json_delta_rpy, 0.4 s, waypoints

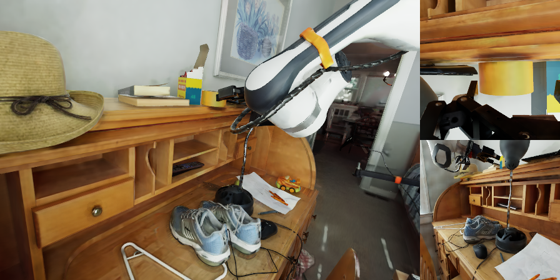R 670 -135 626, 88 -38 -30, 40 92 1, 89. Camera 354 465 669, 50 -82 -27, -83 -54 11

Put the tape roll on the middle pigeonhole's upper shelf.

{"arm": {"position": {"x": 78.3, "y": -36.2, "z": -13.0}, "rotation": {"roll": -1.3, "pitch": -2.0, "yaw": -0.3}}}
